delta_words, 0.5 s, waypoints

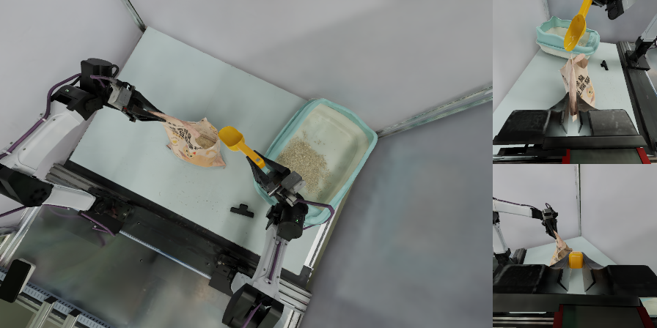R 25 564 83, -61 -30 73, 76 4 65, 21. L -268 654 229, 95 17 -26, -26 -2 -96, 11. Camera 907, 1 99 11, 100 -1 0

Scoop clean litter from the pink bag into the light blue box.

R right 2 cw 1 tipleft 1 close 21 L tipaway 0 close 11
